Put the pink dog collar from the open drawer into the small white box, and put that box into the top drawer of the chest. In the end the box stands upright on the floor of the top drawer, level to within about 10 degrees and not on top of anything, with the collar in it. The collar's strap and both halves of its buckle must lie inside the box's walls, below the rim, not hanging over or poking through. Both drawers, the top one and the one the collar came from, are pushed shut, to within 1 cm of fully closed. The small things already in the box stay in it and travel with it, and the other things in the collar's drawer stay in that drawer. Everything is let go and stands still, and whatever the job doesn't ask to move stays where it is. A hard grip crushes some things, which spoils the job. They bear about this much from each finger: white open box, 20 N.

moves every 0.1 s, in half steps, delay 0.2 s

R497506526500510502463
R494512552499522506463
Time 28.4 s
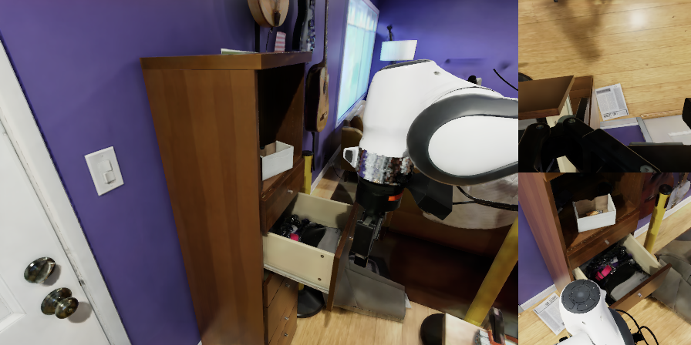C527 R551593348499600497441497420088e647511279

R487524595496540509466
R482532631495554513477
R475538654493564517487
R469540667492570519500
R466540673490572518500
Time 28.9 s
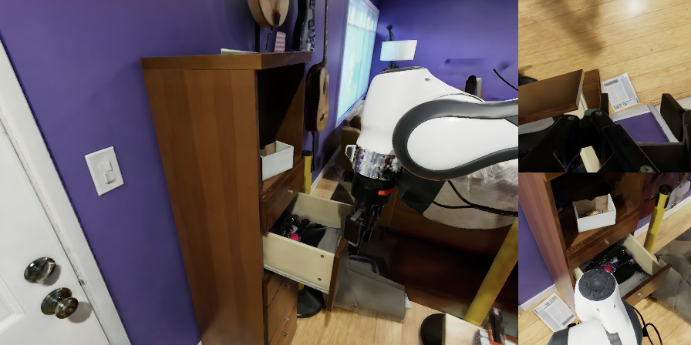C527 R551596360493600497427493432052e643509282

R465540677491574516500
R465540677491574516500
R463542678493574517500
R464550670493572517500
R463558664493570517500
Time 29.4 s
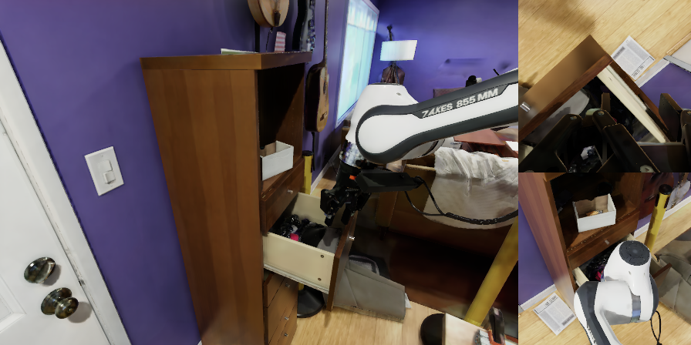C527 R548604389480598499407481470050e628506297

R466572650493568517500
R466584642493566517500
R467598624493562515500
R470608612493560513500
R471616594493556513500
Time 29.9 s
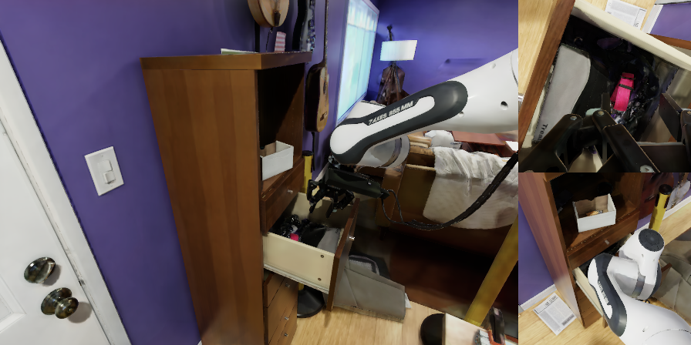C527 R543616415470595505405470512050e613510314

R471620582496552511500
R477602563496542509500
R478584549498532508500
R479548533498520508500
R483518523501512506500
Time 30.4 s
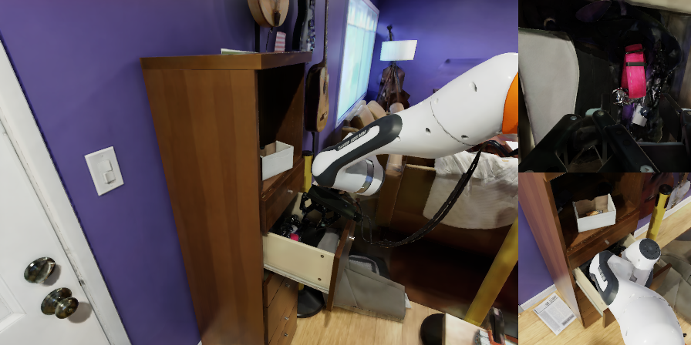C527 R540638429467594512416465541050e601517327

R488498518501508504500
R491490515501506504500
R491490513501504504500
R494492509
R496496507
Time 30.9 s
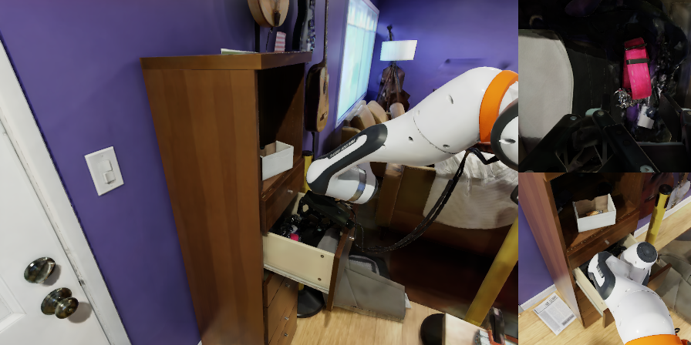C527 R538643431466593514419464545050e598520331

R497498504
hold
hold
hold
hold
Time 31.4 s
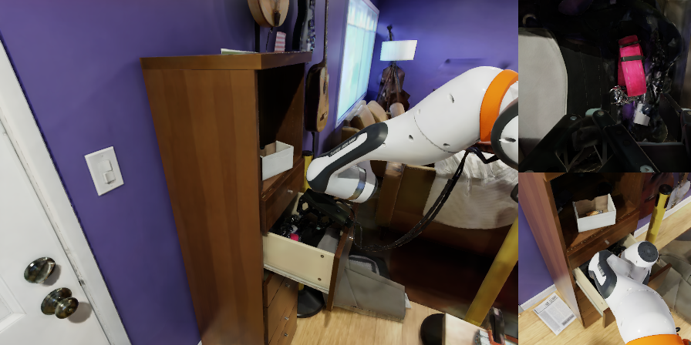C527 R538642432465593515420462546050e598521332

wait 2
R482524507
R465546511
R454566517500500502500
R449580522
R456582524
R466576526
R475562524
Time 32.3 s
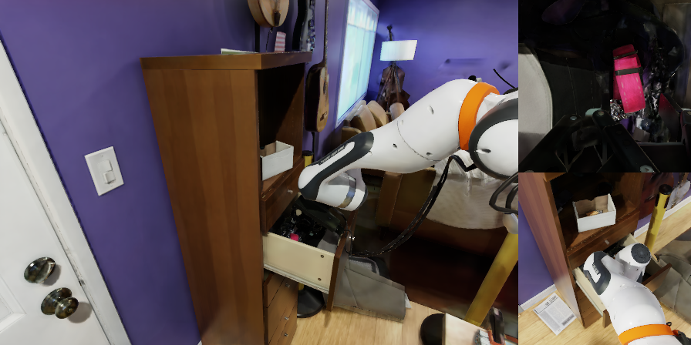C527 R532650433464592514421462548050e594525336

R479550522
R486528518
R491514513
R494502509
R497498505
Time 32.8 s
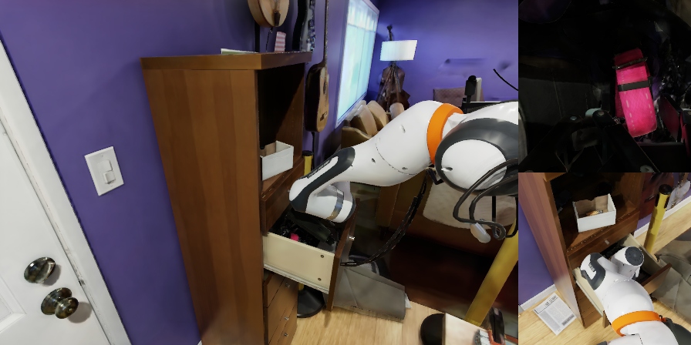C527 R528661435465593514421463549050e589532342

R497498504
hold
hold
hold
hold
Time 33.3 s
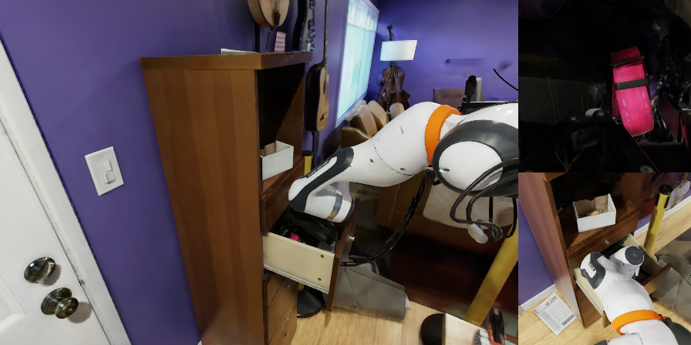C527 R527661436464592515421462548050e588533342

hold
hold
R500500500500500500460
R500500500500500500460
R500498500500500500460
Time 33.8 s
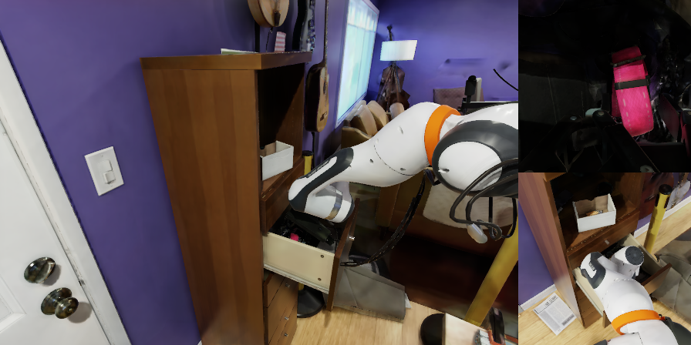C527 R527661436464592515420462546049e588533342

R500498500500500500464
R502500498498500500472
R502500498498500500472
R502500498498500500472
hold
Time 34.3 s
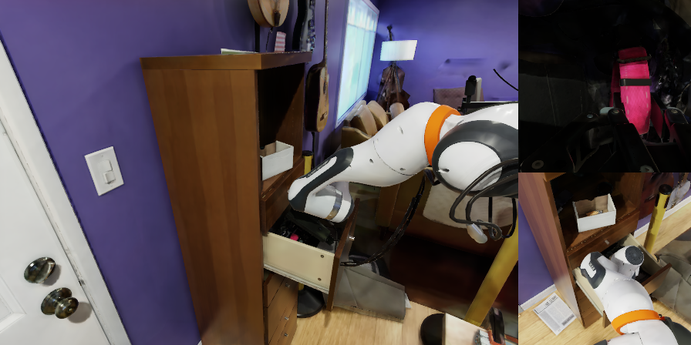C527 R527661436464592515420462546029e589533342

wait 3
R509476494
R518452491
R536416483
R553384472
R559350461508496502490
R561330451514492503490
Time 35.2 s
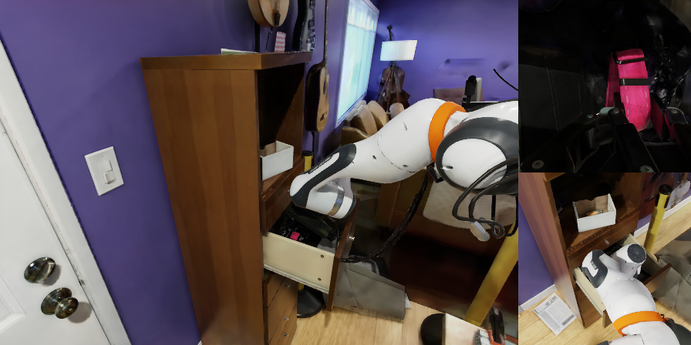C527 R528656437464592514420461546029e591530340

R547316446526484505490
R537312446534478505490
R526314450542472506490
R523318456547470507490
R516326462553466509490
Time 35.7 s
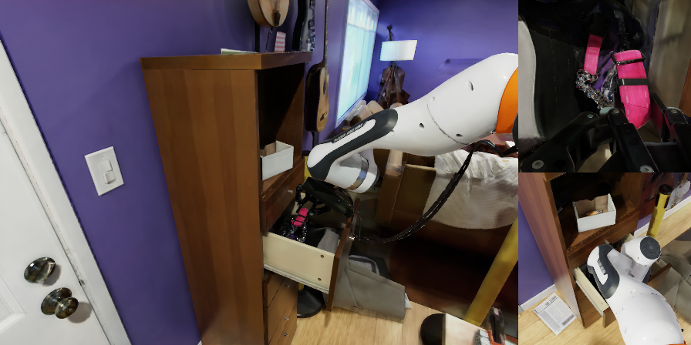C527 R534626436459588523419453535028e602517327

R511334465555466511490
R504344468559464512490
R500350471561464512490
R494358476563462512490
R492362480565462513490
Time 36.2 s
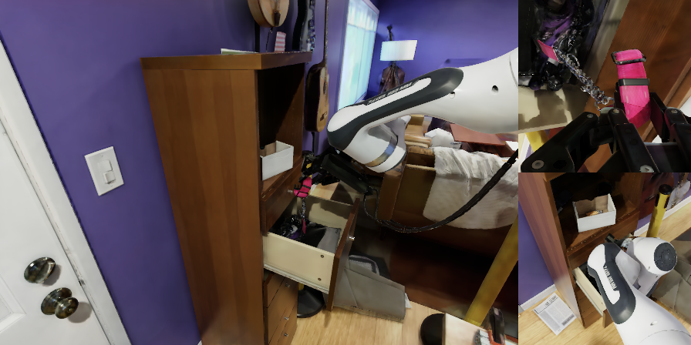C527 R534595433446574539419441499028e615509311

R493364484569460514490
R492364490571460514490
R487362493571460514490
R482358496571458514490
R480358498571456514490
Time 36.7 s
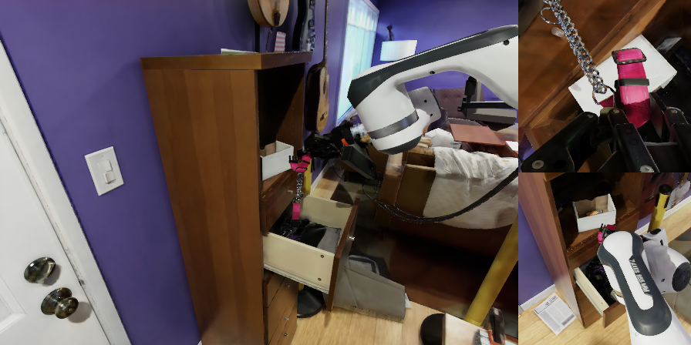C527 R530570431428550548431443455028e623507303

R480358498573456514490
R480360498570458516490
R480362498570458516490
R480368500568460516490
R479372502566462515490
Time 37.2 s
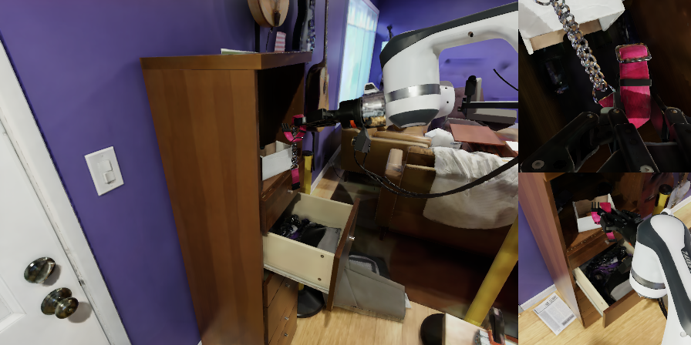C527 R526544431411522540455466418028e627506301

R480400506555470513490
R481424513543478509490
R483460515527488505490
R487484516516494501490
R491498513506498501490
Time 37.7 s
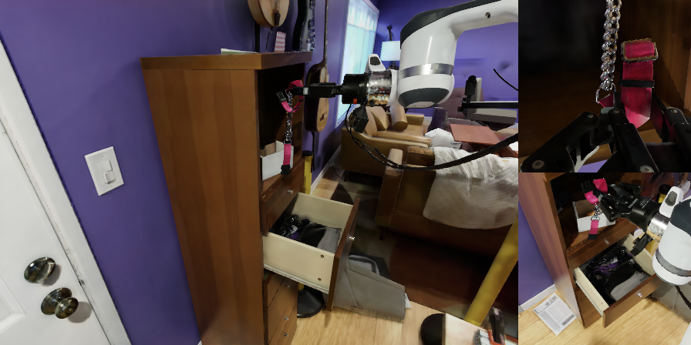C527 R523523429403502523477495403028e627507304

R496502511
R500502510
R500500510
R500500508
R499500504
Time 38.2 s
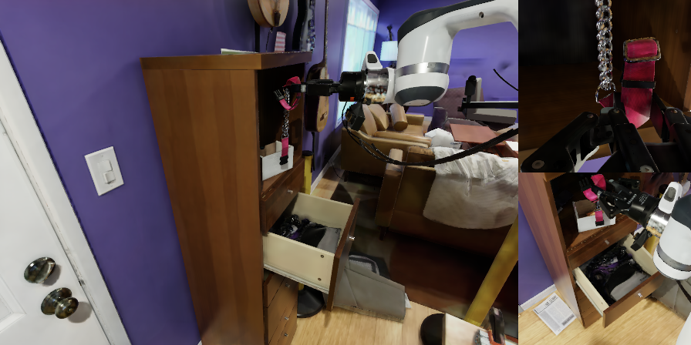C527 R522521430402500521479499402028e626507306

hold
hold
hold
hold
hold
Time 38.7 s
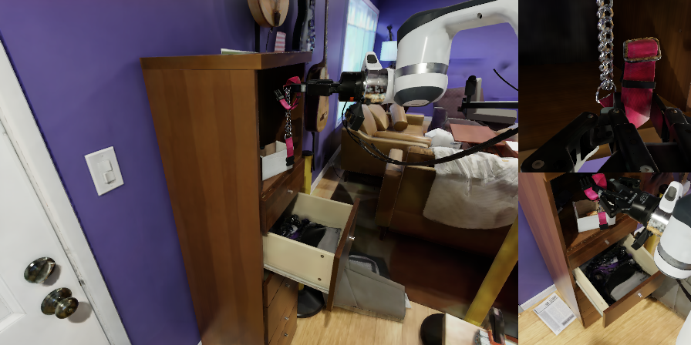C527 R522521431402500521479499402028e625507306

hold
hold
hold
hold
hold
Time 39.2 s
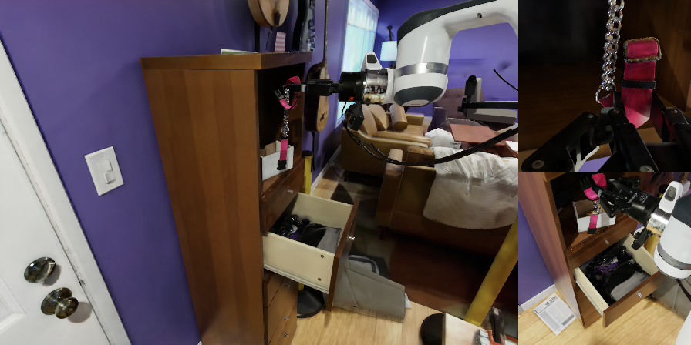C527 R522521431402500521479499402028e625507306

hold
hold
hold
hold
hold
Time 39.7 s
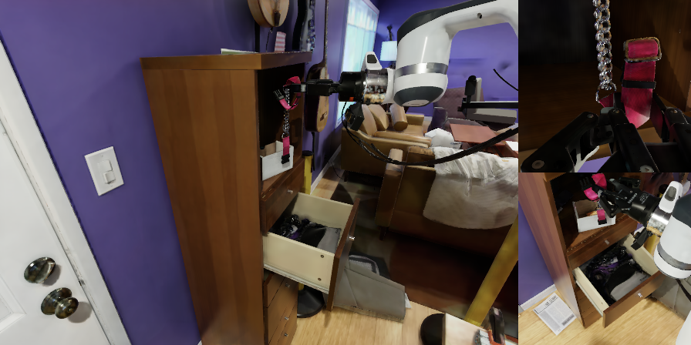C527 R522521431402500521479499402028e625507306

hold
hold
hold
hold
hold
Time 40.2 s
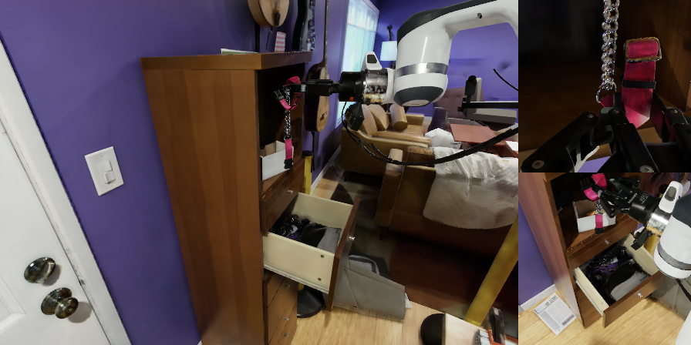C527 R522521431402500521479499402028e625507306

hold
hold
hold
hold
hold
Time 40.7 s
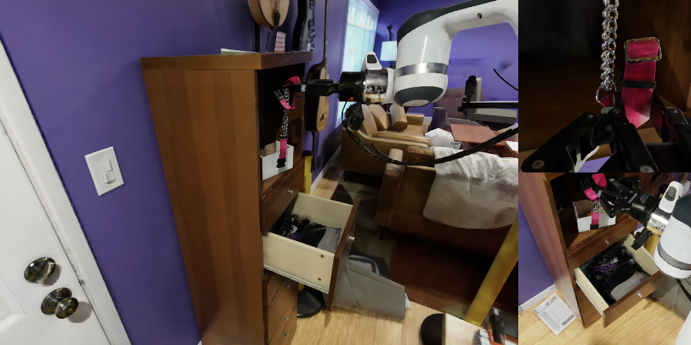C527 R522521431402500521479499402028e625507306

hold
hold
hold
hold
hold
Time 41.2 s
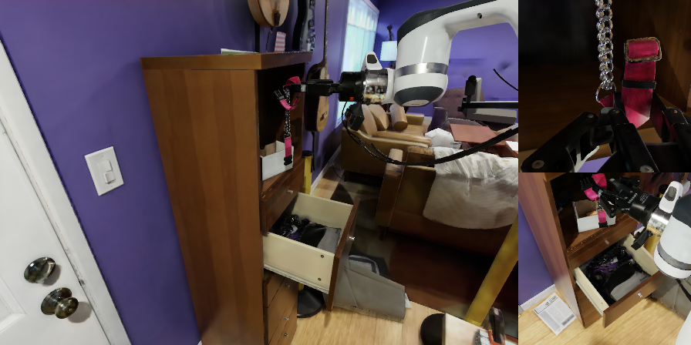C527 R522521431402500521479499402028e625507306

hold
hold
hold
hold
hold
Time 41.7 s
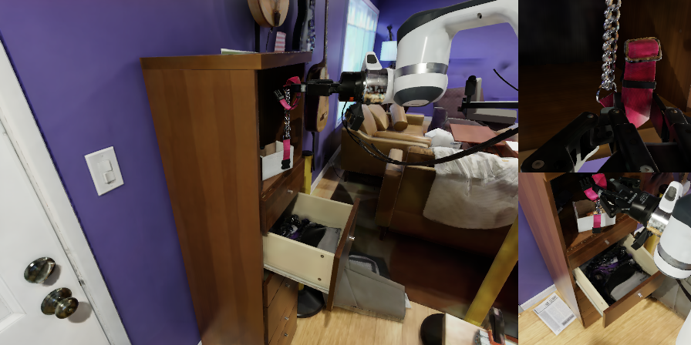C527 R522521431402500521479499402028e625507307

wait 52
R483498523502500502490
R466494548503500507490
R446492575504500511490
R430490596506500513490
R419492608507498514490
R418494616509498514490
R421492619509498514490
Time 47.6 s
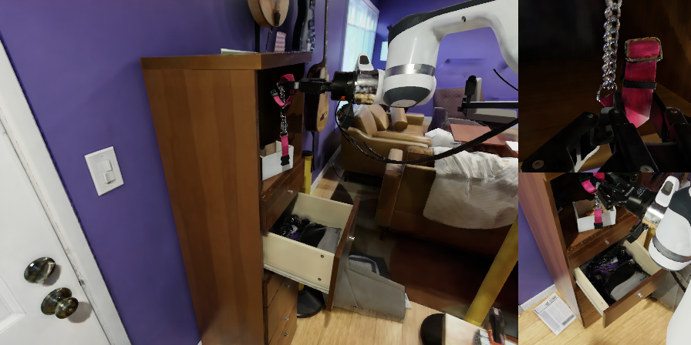C527 R517520437403495523477497403028e619508311

R423490619511496514490
R424488613511496514490
R425488610511496514490
R442494578506496509490
R456500548501494504490
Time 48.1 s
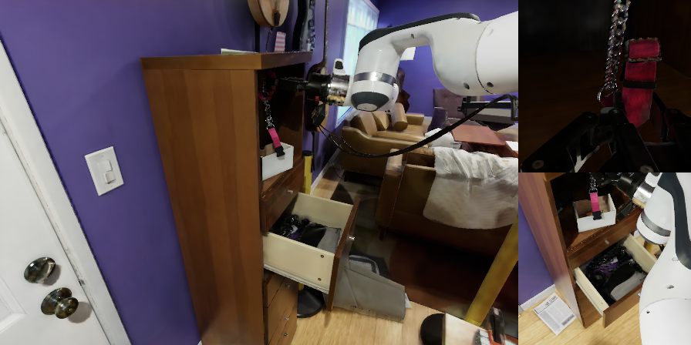C527 R505519454404486523477497403028e605515326

R478510500490492498490
R498516461480492496490
R509526433473490491490
R518536408468490487490
R523540394464492487490
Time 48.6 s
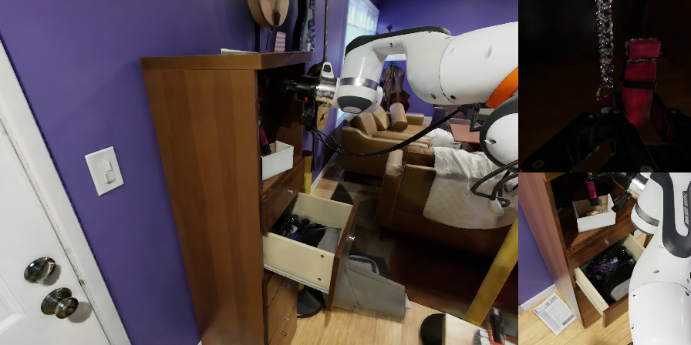C527 R500521459404486522478492403028e600520331

R527542387462494486490
R529542408453498482490
R530542433445502479490
R529540465434510475490
R526540491426514473490
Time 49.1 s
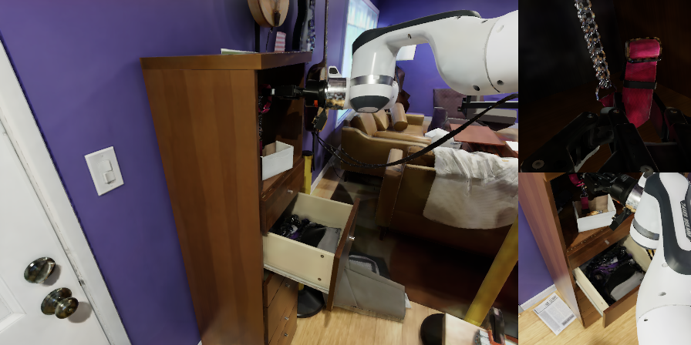C527 R503527445402501521480471406028e607513322

R521540506420516470490
R517540518418518469490
R513540527422524470490
R513542537424532471490
R509556545430542474490
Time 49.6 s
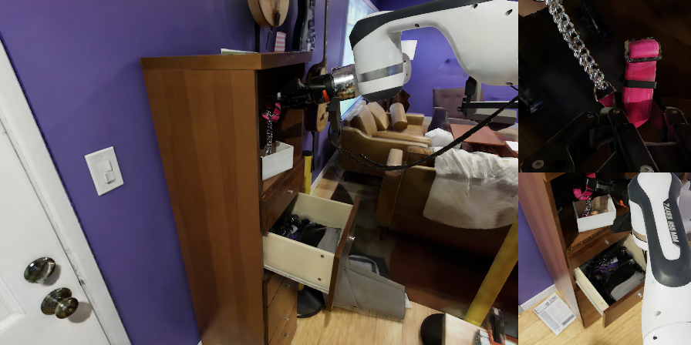C527 R509534442407529522464437431028e611511317

R505568548432552472490
R501578547436558473490
R497578544438560473490
R496576542442562476490
R498572542445566479490
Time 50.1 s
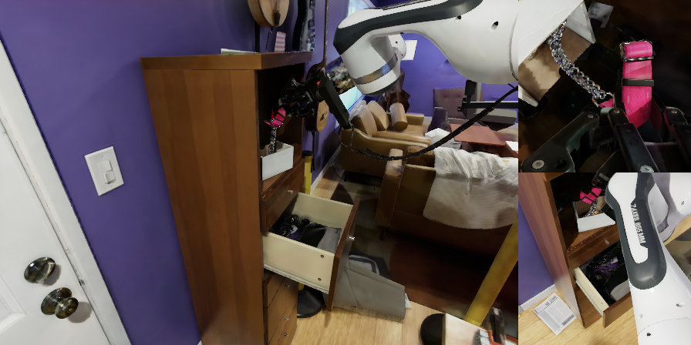C527 R513544447421554527440424477028e609512319

R497566538454570485490
R496562532462574488490
R493558525469576492490
R492558519473578495490
R495562515476568495490
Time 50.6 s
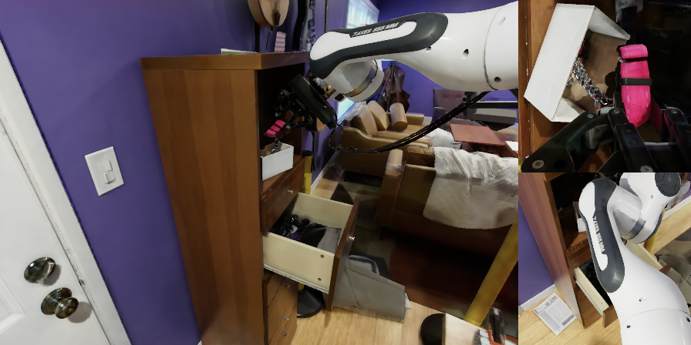C527 R513554451441572537434431528028e603514320

R497564514479556494490
R499568516482536490490
R500568518482524486490
R500568520483514484490
R496568522482508480490
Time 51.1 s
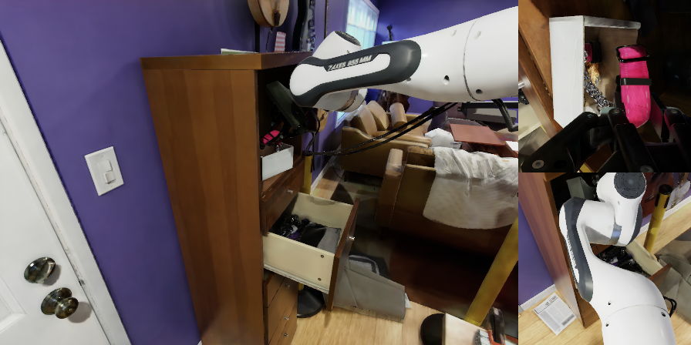C527 R511563452457578544448438559028e598515320

R493564523482506480490
R491564525482504480490
R493548523487504485490
R494532519492502490490
R495522513493502493490
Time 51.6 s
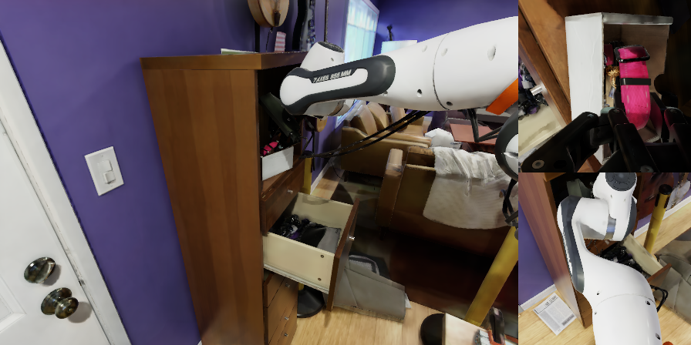C527 R511573453465585538446448566028e592519323

R496514507493502495490
R497512504495502497490
R497512504495502497490
R497512505
R499510506
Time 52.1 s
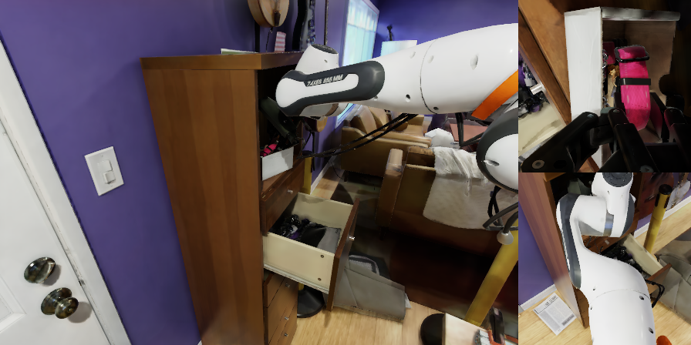C527 R510575454467587537445450567028e590521326

R499506506
R500502502
hold
hold
R503498496
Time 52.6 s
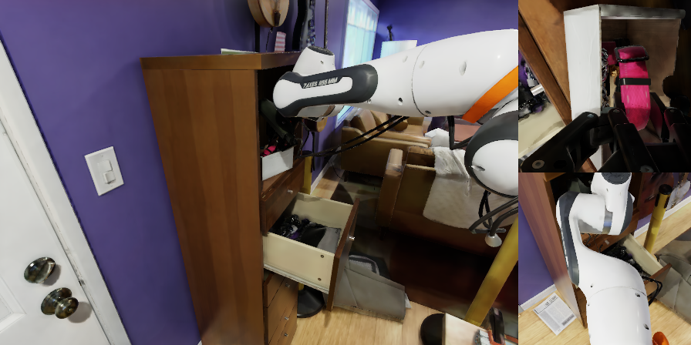C527 R510577455468588536445452568028e588523327

R503498496
R501500496
R501500496
R501500496
R501500496
R501500496
R501500496500498500514
R501500496500498500512
R501500496500498500512
R501500496
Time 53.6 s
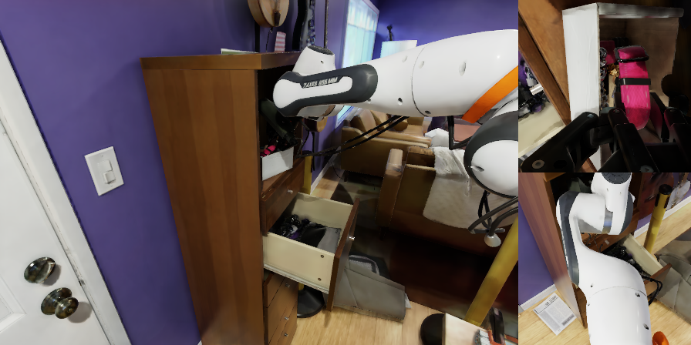C527 R510577456468588536445452568032e588523327

R501500496
R501502496
R501502496
R503502496
R503502496
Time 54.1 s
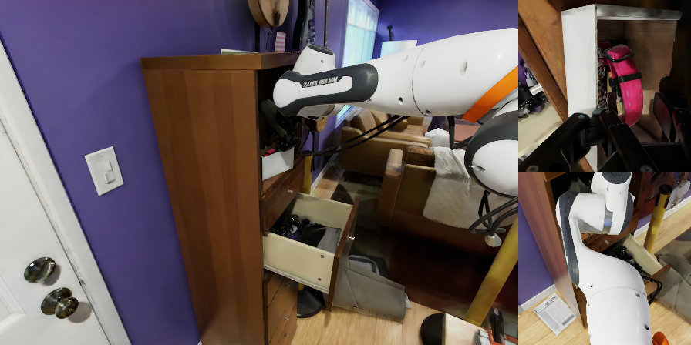C527 R510576455468588536445452568040e588523327

R503502496
R503502496
R505474493507500507500
R510446490516500513500
R522426482523494519500
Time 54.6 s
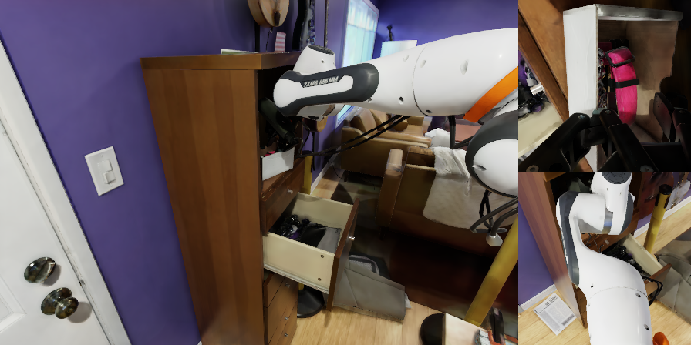C527 R510576455468588536444452568040e589522326

R536418473526488522500
R565450452523472519500
R586482436519456516500
R603514421517442516500
R582516435514454513500
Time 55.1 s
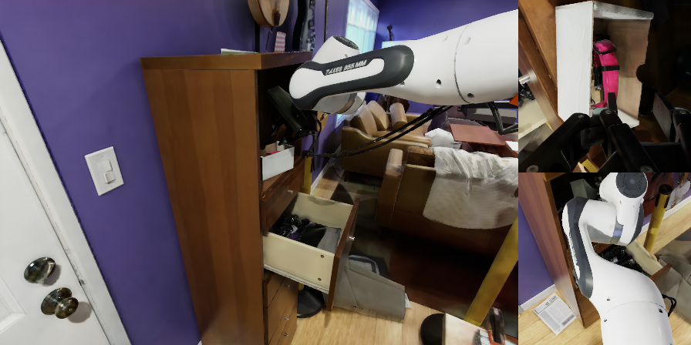C527 R515566452456579543444439556040e599515320

R591520430516448511500
R589526430523440509500
R594534427527428507500
R585540443532430502522
R571538461537434499522
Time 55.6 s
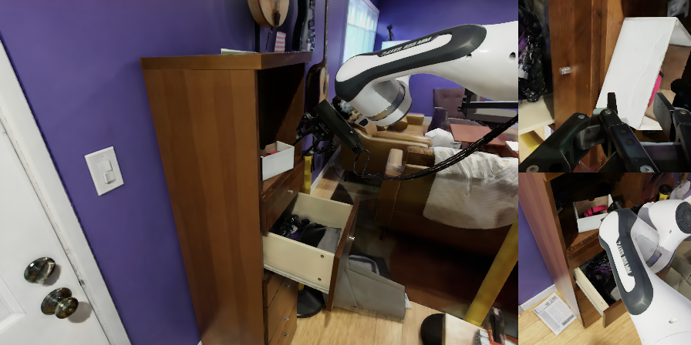C527 R531572439438573529433431528040e616509313

R544540482542440492519
R525544497547444489509
R507550514552446484500
R498556528557448481500
R494562542561448480500
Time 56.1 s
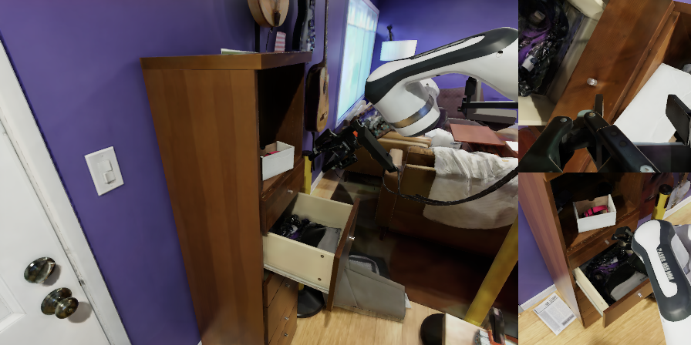C527 R542581430429569516429432482062e623508310

R490566551564450478500
R488570559568452477500
R488572561568452475500
R482572562564458476500
R477572563557464479500
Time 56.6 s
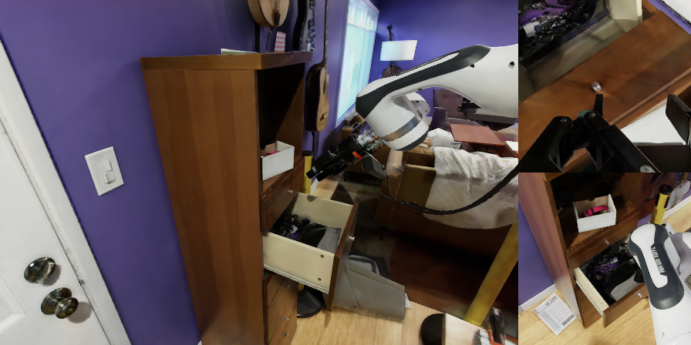C527 R540593431430569516439453436062e618509314

R466572567542476484500
R457572571531486488500
R450564578520496490500
R445558583514500491500
R447546583510504492500
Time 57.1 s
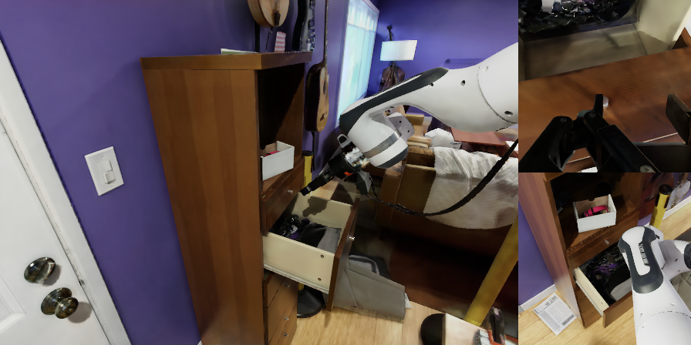C527 R534607434431569519453476415062e607512319

R449536582509504494500
R465522573509504496500
R481512564507504495500
R493504554507504495500
R499498547507504497500
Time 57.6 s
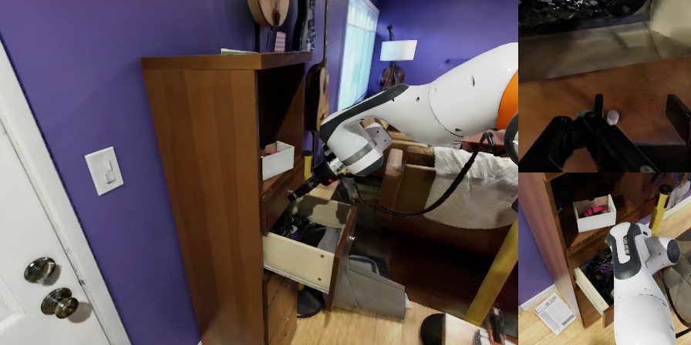C527 R525614439432571520454480414062e597517324

R500498543505504497500
R498498540505504497500
R499500535505504497500
R497504524
R497506514
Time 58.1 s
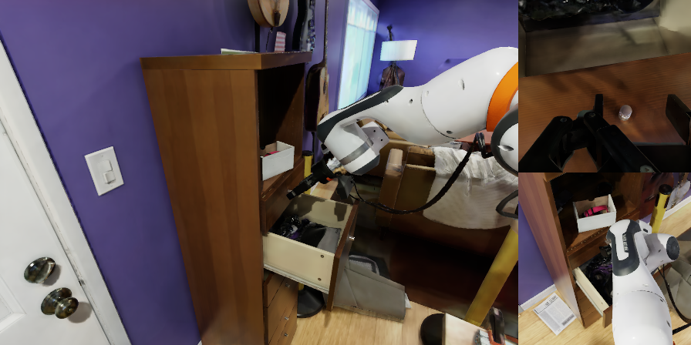C527 R525614443432571521453481414062e595519326

R497504505
hold
R500496498
R503494496
R503496496
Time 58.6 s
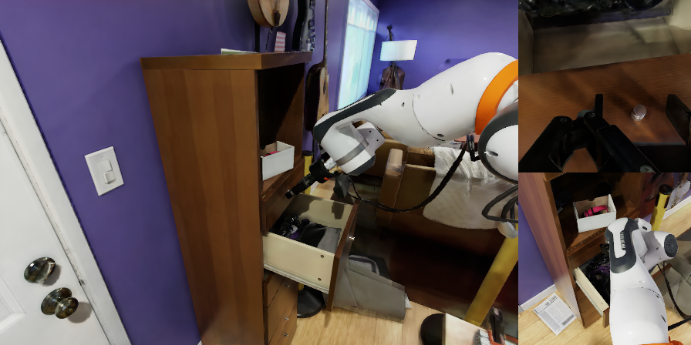C527 R524615446434571523452484414062e593520328

R503496495
R503496495
R503496495
R503496495
R503496495
R503496495500500502460
R503498495500500502460
R503500495500500500460
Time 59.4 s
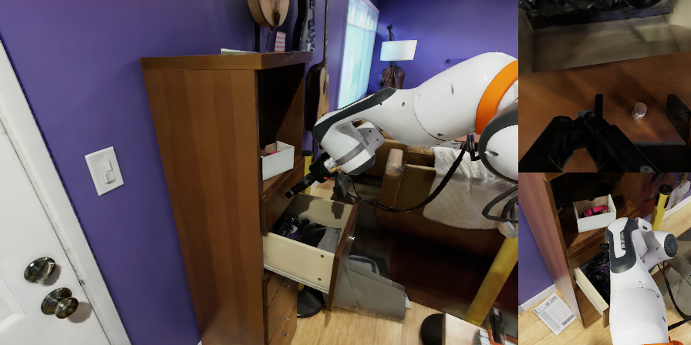C527 R524615446434571523452483414061e594520328

R501500494500500500460
R501502496500500500463
R500502498500500500473
R500502500500500500483
R501502504500500500488
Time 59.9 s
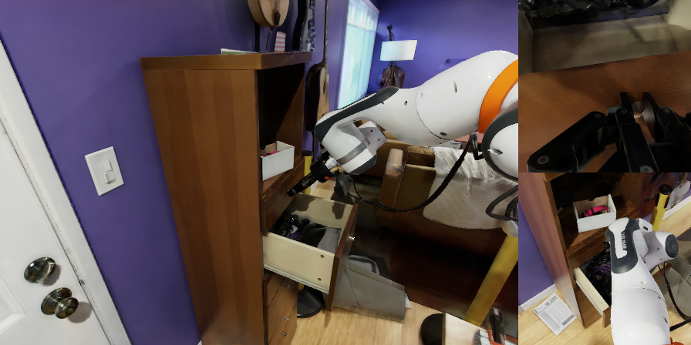C527 R525614445433571523452482414015e594520327

R501502504500500500488
R501502504500500500488
R501502504
R501502504
R501502504
R501502504
R529504487
R556504472
R591504453
R621504436
R642506424
R651506418
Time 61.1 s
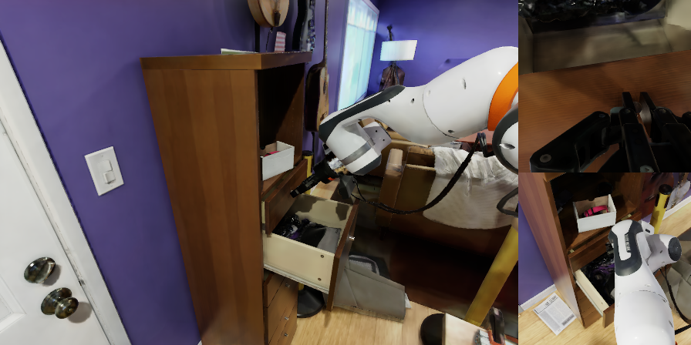C527 R529614443433571523452482414012e598518325

R653506416
R653506416
R635508425
R617508436
R580506455
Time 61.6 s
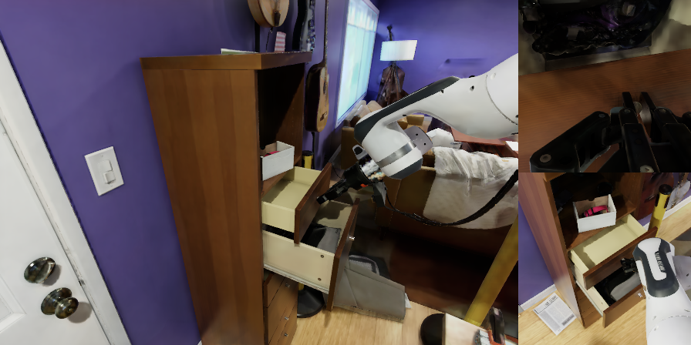C527 R550614431432570522452481414012e613511317

R551506471
R530506483503500495518
R518506491503500495518
R514506493503498495518
R504500491500498498508
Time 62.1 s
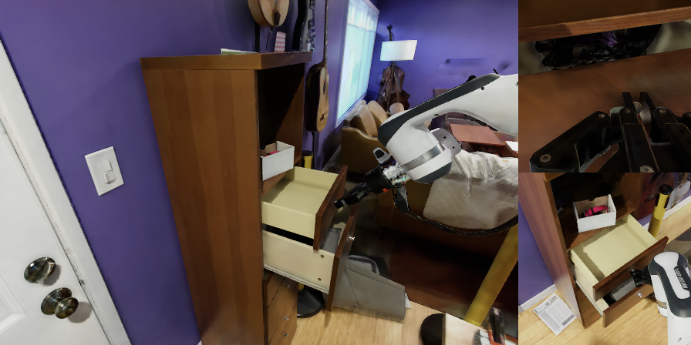C527 R561615425432570523451481415017e622508312

R497494493
R496490497
R496492497
R496496499
hold
